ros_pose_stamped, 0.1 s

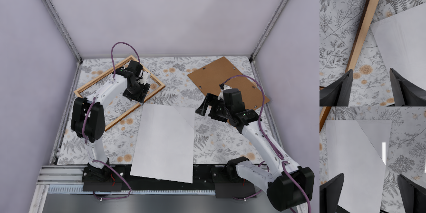R 256 -179 159, 60 37 -71, -2 -88 -48, 87. L 358 158 104, 25 -17 -95, -44 -90 5, 60. Camera -158 19 959, 49 2 -87, 1 -100 -2
right_pose: {position: {x: 0.2561, y: -0.1793, z: 0.1592}, orientation: {x: -0.920, y: 0.089, z: -0.306, w: 0.230}}
right_gripper: {position: 0.0872}
left_pose: {position: {x: 0.3582, y: 0.1576, z: 0.1036}, orientation: {x: 0.964, y: -0.221, z: 0.141, w: 0.056}}
left_gripper: {position: 0.0597}

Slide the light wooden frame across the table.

left_pose: {position: {x: 0.3672, y: 0.1687, z: 0.0948}, orientation: {x: 0.930, y: -0.367, z: 0.030, w: 0.009}}
left_gripper: {position: 0.0456}
